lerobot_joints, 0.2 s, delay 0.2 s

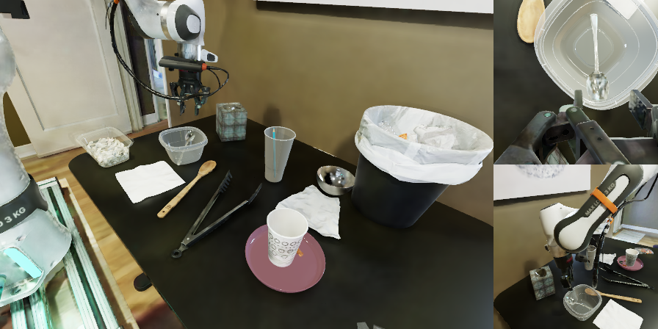R joints 33 31 -3 -106 2 128 -7, 515 305 165, -14 -9 -99, -59 81 1, 52. Camera 90 -447 501, 58 60 -55, 74 -67 6
{"j1.pos": 33.4, "j2.pos": 31.3, "j3.pos": -3.1, "j4.pos": -106.1, "j5.pos": 1.7, "j6.pos": 128.4, "j7.pos": -7.2, "grip.pos": 58}

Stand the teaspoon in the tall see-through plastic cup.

{"j1.pos": 33.5, "j2.pos": 33.0, "j3.pos": -3.1, "j4.pos": -103.8, "j5.pos": 1.1, "j6.pos": 127.4, "j7.pos": -6.5, "grip.pos": 58}
